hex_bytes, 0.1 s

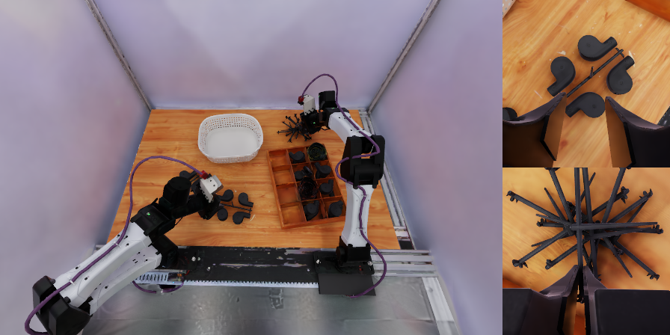R 230 791 664, -39 75 53, 81 1 58, 5. L -129 726 292, 68 54 50, 59 0 -81, 39. Camera 853, -2 86 51, 100 2 0

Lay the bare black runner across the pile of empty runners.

800800800800800800FFF8128068248098088018EA
